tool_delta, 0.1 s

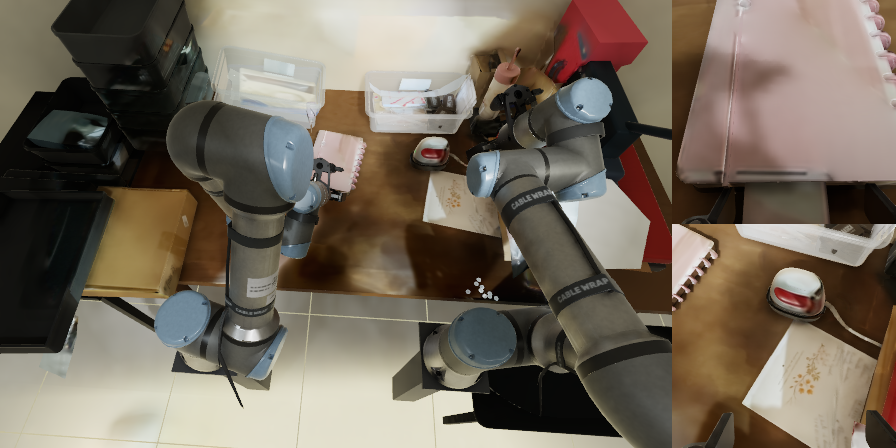R 372 689 592, -12 91 40, 96 0 29, 88. L -26 966 675, 14 79 60, 97 0 -22, 88. Camera 978, 1 87 50, 100 -1 0

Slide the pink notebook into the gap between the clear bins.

R501501498500500500499 L513503510502500498499
